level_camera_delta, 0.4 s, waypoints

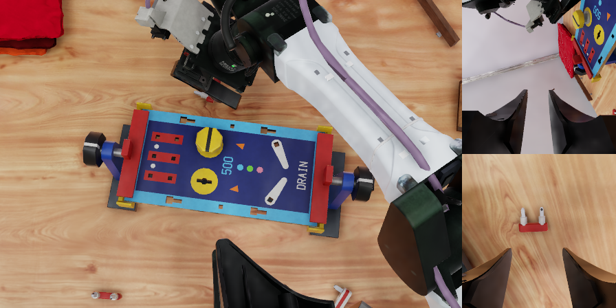R -17 693 291, -44 88 18, 35 -2 94, 61. L -3 510 21, -9 23 97, -16 96 -24, 25. Camera 755, 0 97 24, 100 0 0

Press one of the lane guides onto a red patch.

R490506500500498503501 L501500500500500500499
